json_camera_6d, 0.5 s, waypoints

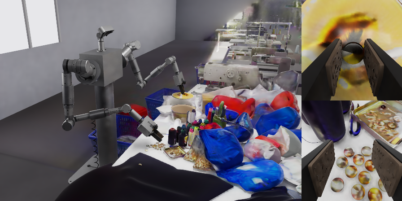R 64 247 1752, 74 67 4, -24 33 -91, 41. L 279 -78 2318, 32 92 22, -33 32 -89, 23. Camera 887, 0 -94 -34
{"right": {"position": [0.064, 0.247, 1.752], "rotation": [0.628, -0.667, -0.401, -0.239, 0.325, -0.915], "gripper": 0.041}, "left": {"position": [0.279, -0.078, 2.318], "rotation": [0.887, -0.209, -0.411, -0.334, 0.321, -0.886], "gripper": 0.023}}

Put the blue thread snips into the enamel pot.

{"right": {"position": [0.082, 0.267, 1.751], "rotation": [0.627, -0.668, -0.401, -0.239, 0.326, -0.915], "gripper": 0.040}, "left": {"position": [0.279, -0.078, 2.318], "rotation": [0.888, -0.209, -0.409, -0.333, 0.321, -0.887], "gripper": 0.000}}
